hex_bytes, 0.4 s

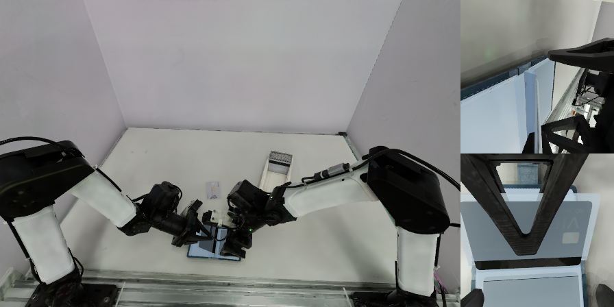R -2 635 355, -54 84 6, 10 -1 99, 93. L -56 628 352, 85 52 -8, 52 -85 1, 3. Camera 664, 1 65 76, 100 -2 0

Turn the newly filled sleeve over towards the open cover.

80980880280080080000280F7FB7F98038147F7FFF
